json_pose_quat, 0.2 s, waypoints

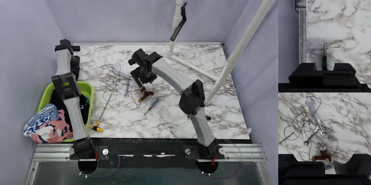R 359 1 100, 23 16 -96, 56 -83 0, 67. L 498 452 15, 24 3 -97, 5 -100 -2, 14. Camera -161 44 948, 49 0 -87, 0 -100 0
{"right": {"position": [0.359, 0.001, 0.100], "rotation": [0.045, -0.945, -0.292, -0.138], "gripper": 0.067}, "left": {"position": [0.498, 0.452, 0.015], "rotation": [0.014, -0.992, -0.022, -0.123], "gripper": 0.014}}

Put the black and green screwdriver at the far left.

{"right": {"position": [0.356, 0.001, 0.093], "rotation": [0.039, -0.950, -0.283, -0.125], "gripper": 0.069}, "left": {"position": [0.501, 0.449, 0.019], "rotation": [0.004, -0.991, -0.009, -0.130], "gripper": 0.000}}
